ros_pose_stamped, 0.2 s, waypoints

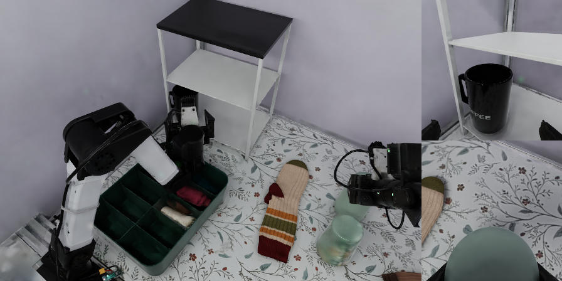R 523 -78 110, 54 30 -79, 49 -87 0, 72. L 466 421 139, 76 65 -1, 65 -76 0, 94. Camera -49 -8 755, 56 38 -73, 56 -83 0
right_pose: {position: {x: 0.5234, y: -0.0778, z: 0.1102}, orientation: {x: -0.915, y: -0.238, z: -0.316, w: 0.083}}
right_gripper: {position: 0.0717}
left_pose: {position: {x: 0.4658, y: 0.4210, z: 0.1393}, orientation: {x: -0.665, y: -0.245, z: -0.661, w: 0.246}}
left_gripper: {position: 0.0944}

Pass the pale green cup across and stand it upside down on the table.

right_pose: {position: {x: 0.5094, y: -0.0819, z: 0.1024}, orientation: {x: -0.922, y: -0.240, z: -0.293, w: 0.079}}
right_gripper: {position: 0.0950}
left_pose: {position: {x: 0.4688, y: 0.4274, z: 0.1391}, orientation: {x: -0.668, y: -0.245, z: -0.654, w: 0.256}}
left_gripper: {position: 0.0950}
